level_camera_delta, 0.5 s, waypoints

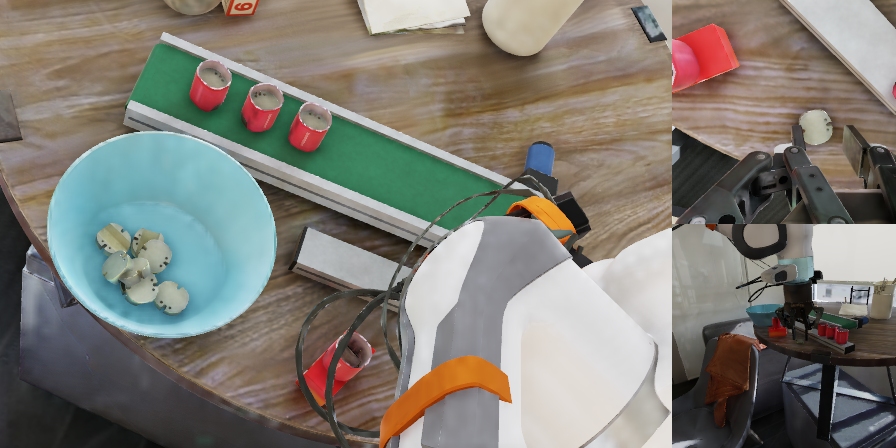R 336 685 229, -6 99 13, 89 -1 45, 36. Camera 711, 28 85 45, 95 -31 0

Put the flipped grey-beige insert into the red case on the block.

R497509500501500501499
